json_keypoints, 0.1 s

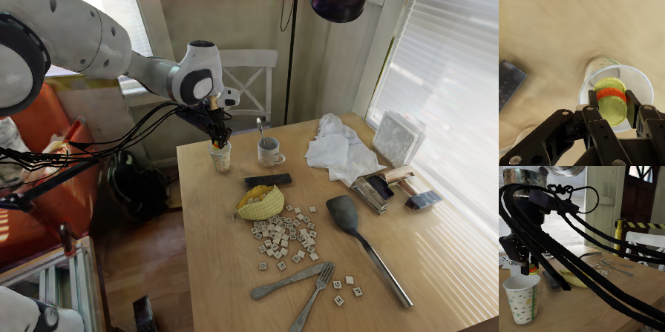R 593 313 146, 2 2 -100, -32 95 2, 31. Camera 356 -335 705, 35 62 -71, 86 -51 -3
{"arm": {"points": [591.0, 310.5, 265.8, 601.2, 289.2, 145.4, 584.6, 337.6, 146.3]}}

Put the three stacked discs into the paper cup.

{"arm": {"points": [608.0, 325.7, 269.7, 611.1, 316.1, 149.8, 605.3, 335.2, 149.7]}}
